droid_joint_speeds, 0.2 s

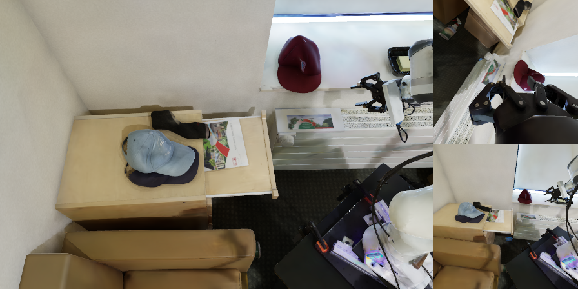R joints -50 8 0 -142 79 136 -26, 415 -300 190, 67 26 -69, 74 -16 66, 64. Camera 189 547 1196, 35 -29 -89, -64 -77 0

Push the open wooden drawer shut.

[0.03, 0.12, 0.09, -0.09, 0.52, -0.24, -0.67, 0.28]
